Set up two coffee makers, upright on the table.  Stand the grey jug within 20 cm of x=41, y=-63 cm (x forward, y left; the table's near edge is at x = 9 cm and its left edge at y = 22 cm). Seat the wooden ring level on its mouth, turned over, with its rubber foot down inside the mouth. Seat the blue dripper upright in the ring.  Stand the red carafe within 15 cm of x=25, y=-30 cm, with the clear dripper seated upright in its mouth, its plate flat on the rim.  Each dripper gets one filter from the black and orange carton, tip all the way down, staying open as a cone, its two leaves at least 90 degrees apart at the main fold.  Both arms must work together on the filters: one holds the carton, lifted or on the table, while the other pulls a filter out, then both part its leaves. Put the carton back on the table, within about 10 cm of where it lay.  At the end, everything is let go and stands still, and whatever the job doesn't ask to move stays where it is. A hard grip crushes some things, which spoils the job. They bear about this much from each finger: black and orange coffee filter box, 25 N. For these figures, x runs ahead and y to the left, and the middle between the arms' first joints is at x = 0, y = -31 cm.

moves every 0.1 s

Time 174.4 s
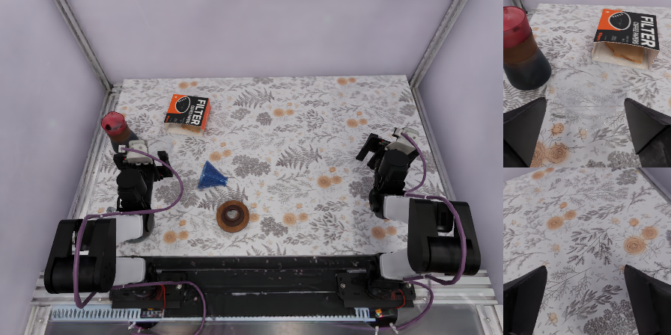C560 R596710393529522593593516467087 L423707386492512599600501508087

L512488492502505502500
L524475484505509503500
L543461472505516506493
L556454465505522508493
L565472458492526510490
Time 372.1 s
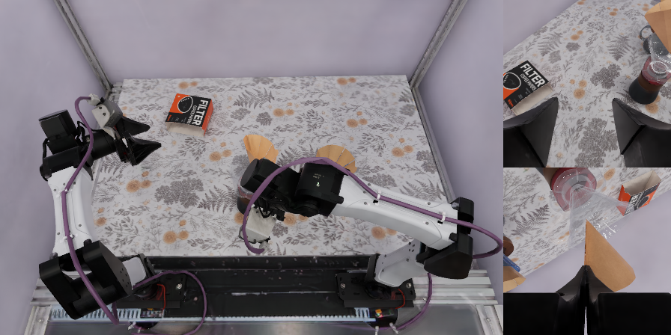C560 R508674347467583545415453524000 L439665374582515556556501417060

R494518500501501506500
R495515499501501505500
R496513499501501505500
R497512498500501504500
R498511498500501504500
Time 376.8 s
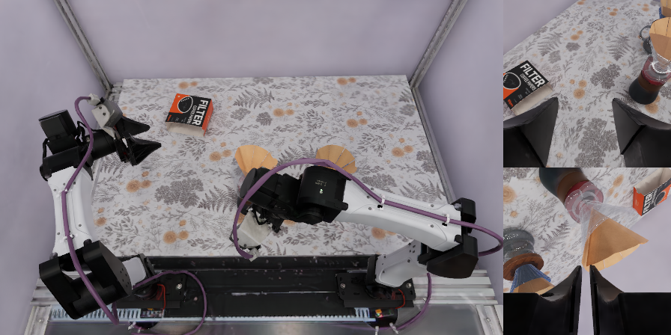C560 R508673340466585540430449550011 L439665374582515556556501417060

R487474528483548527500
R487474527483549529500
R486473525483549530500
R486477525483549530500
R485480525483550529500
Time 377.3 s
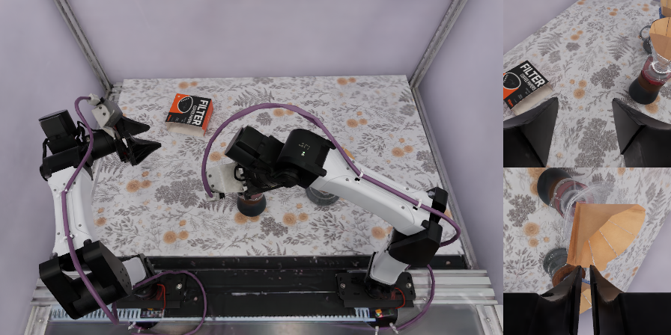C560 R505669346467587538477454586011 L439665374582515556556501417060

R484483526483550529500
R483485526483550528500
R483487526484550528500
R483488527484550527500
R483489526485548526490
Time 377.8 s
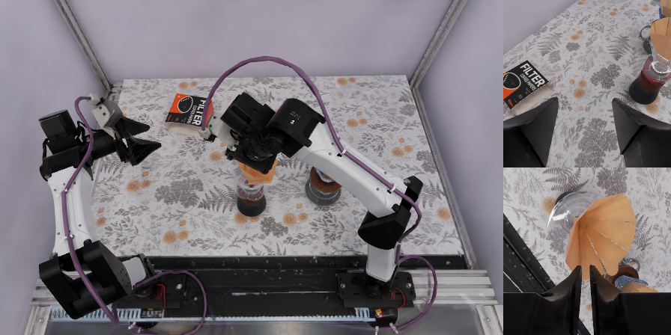C560 R501668353468588534545483587008 L439665374582515556556501417060

R483489526487545525490
R486489521493532519500
R489487516499520514500
R490485514504511510500
R490484515507507508500
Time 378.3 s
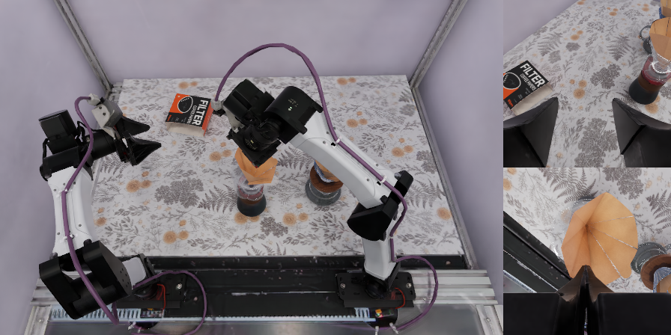C560 R499669355468590531571501570000 L439665374582515556556501417060

R491484516508505507500
R491484517509504507500
R492486516509503506500
R493490515508502504500
R495492511506501503500
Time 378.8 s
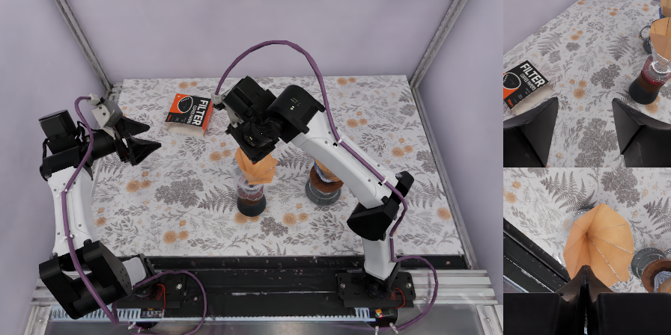C560 R497667358465587536574502568000 L439665374582515556556501417060

R497494507504501502500
R498497504
hold
hold
R501503499
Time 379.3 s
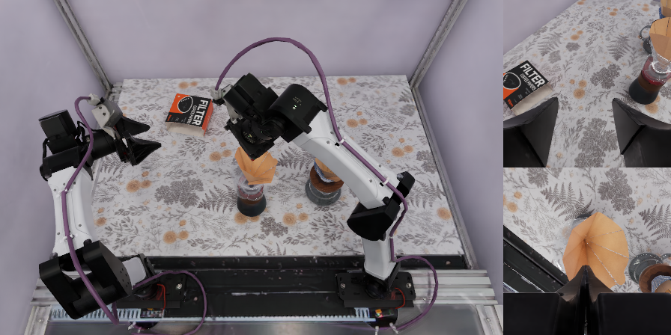C560 R497665359464585539574501567000 L439665374582515556556501417060

R501503499
R500503499
R500503499
R500503499
R501503499
R501501499
R501501498
R501501498
R500514499496499497500
R499527501493500494500
R498539501491499492500
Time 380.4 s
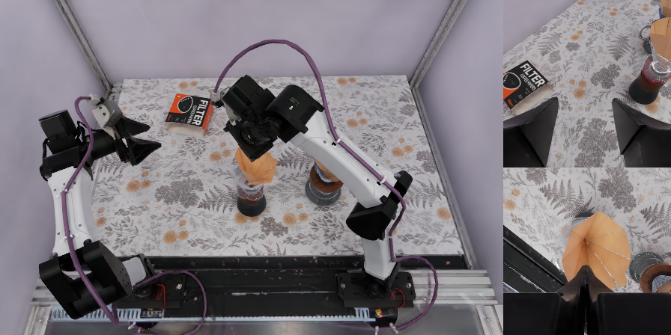C560 R496668359466587537574500567000 L439665374582515556556501417060

R497546502490499491500
R497545501492499493500
R496538501494499496500
R496532502497499500500
R495527502
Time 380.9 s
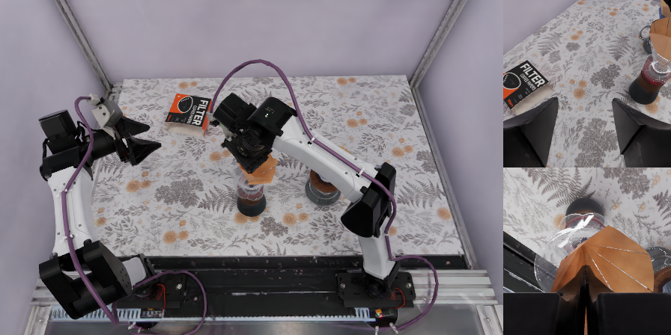C560 R497687359477594527574499567000 L439665374582515556556501417060

R495523503501500503500
R495514502502500505500
R495499502504499507500
R496496501504499507500
R497495500504499507500
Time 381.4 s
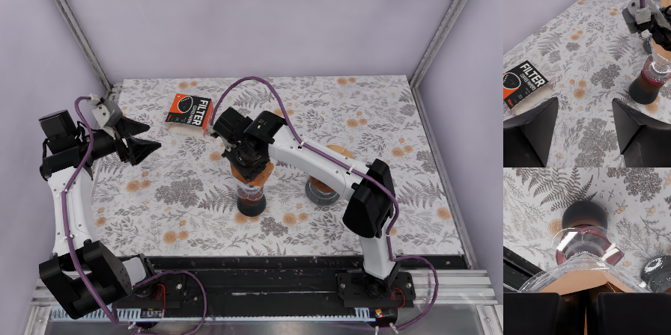C560 R496697360479594525574499567000 L439665374582515556556501417060

R498494500503499506500
R499495499503499505500
R499495499502499505500
R500496499502499504500
R500497498502500504500
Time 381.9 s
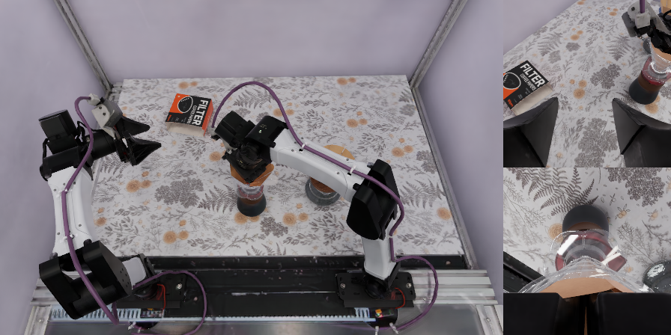C560 R496700360477593527574499567000 L439665374582515556556501417060

R500499498501500503500
R501502498501499503500
R501503498
R501502498
R501502498
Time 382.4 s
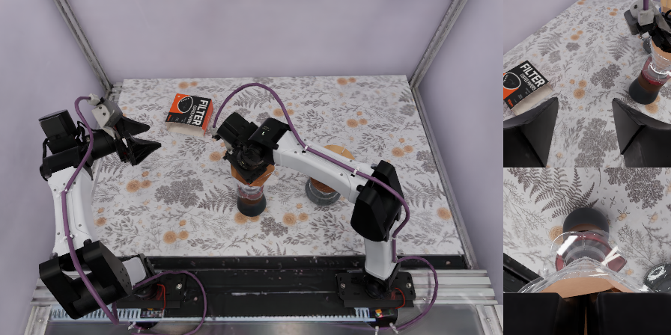C560 R496699360474592529574500567000 L439665374582515556556501417060

R501503498
R501503497
R501503497
R501502497
R501503498
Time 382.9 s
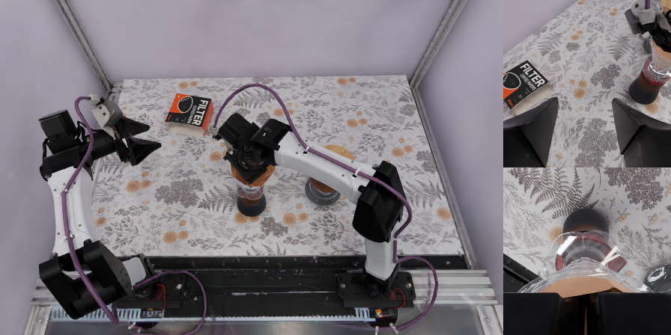C560 R496699360473592529574500567000 L439665374582515556556501417060

R501503498
R501503498
R501502498
R501502498
R501502498
R501502498
R500496499
R500490500
R499484501
R497478503
R496469506
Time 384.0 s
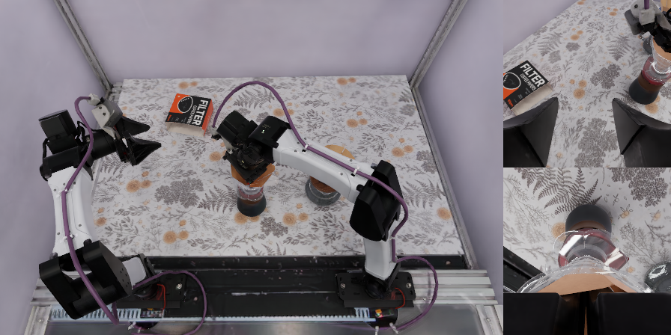C560 R496698359474593526573502568000 L439665374582515556556501417060

R496462507
R499452506503501502500
R502446504504501502500
R506439500507501504500
R509435497509501506500
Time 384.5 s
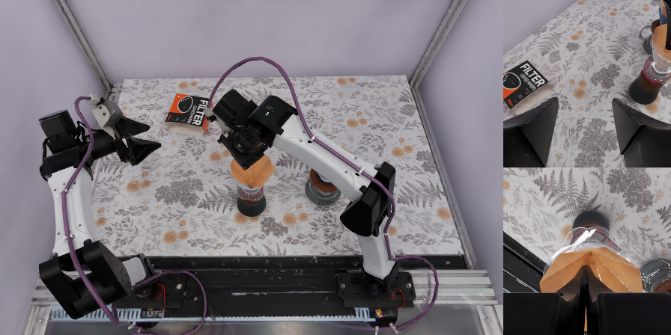C560 R493681361469590529573503568000 L439665374582515556556501417060

R516436490513501508514
R522434485517502511510
R530436477521502515528
R532434472524502520518
R528436474526502523530
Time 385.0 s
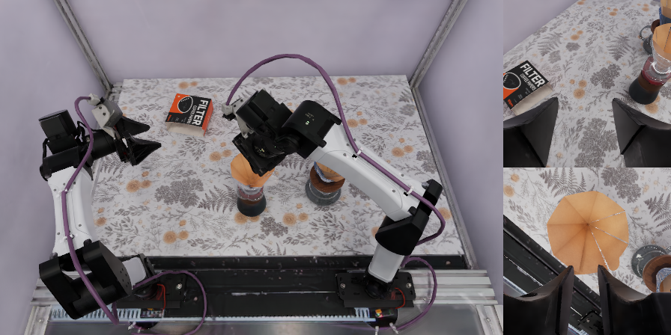C560 R504667351460583539572502569032 L439665374582515556557501417060

R521439481526503524517
R507454494520504518511
R498469504514505513500
R492478511509505508500
R493486511506505506500
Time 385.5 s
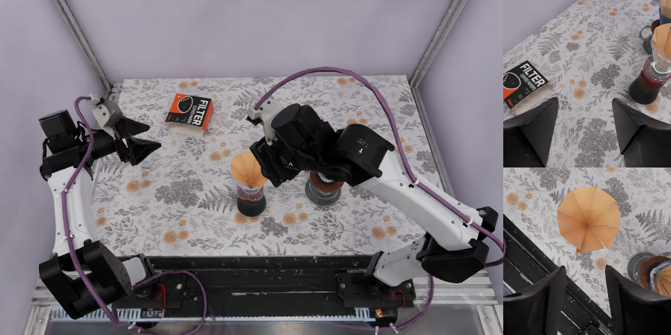C560 R509657346449570551571501570045 L439665374582515556556501417060

R494485509506504505500
R495485508505504505500
R496486506505503505500
R497488504503502504500
R498490502502501503500
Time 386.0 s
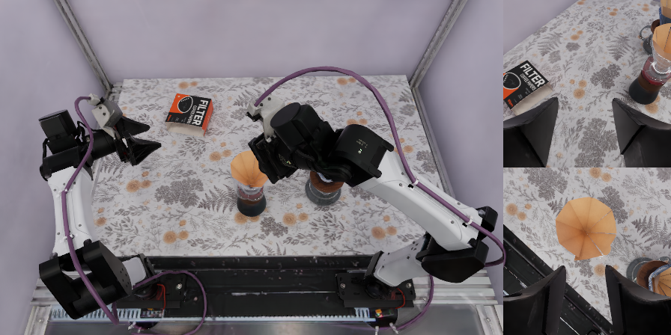C560 R508656348449566555574501568045 L439665374582515556557501417060

R499492501
R499494500
R499498499
hold
hold
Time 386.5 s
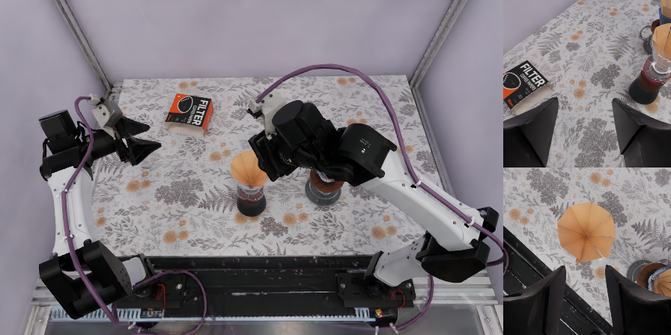C560 R507653348448564556574501567045 L439665374582515556557501417060

hold
hold
hold
hold
hold
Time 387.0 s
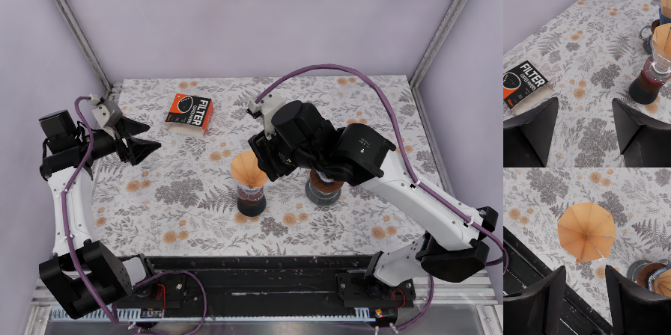C560 R507654348448565556574501567045 L439665374582515556557501417060

hold
hold
hold
hold
hold
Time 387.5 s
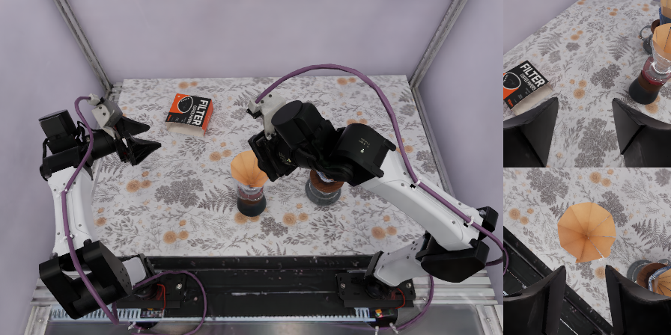C560 R507654348448565556574501567045 L439665374582515556557501417060

done
